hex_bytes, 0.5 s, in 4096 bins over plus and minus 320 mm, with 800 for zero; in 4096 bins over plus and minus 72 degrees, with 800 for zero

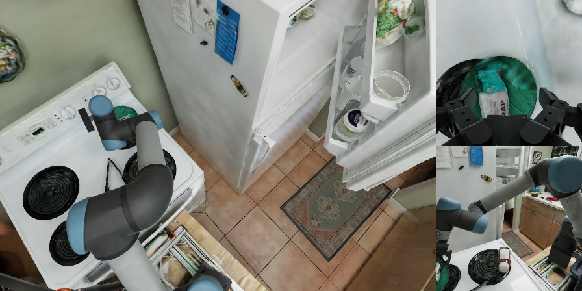R -509 970 542, -36 89 29, -40 -43 81, 85. Camera 1099, 0 92 40, 100 0 0

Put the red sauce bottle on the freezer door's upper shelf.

8007F97FE8067FC804009
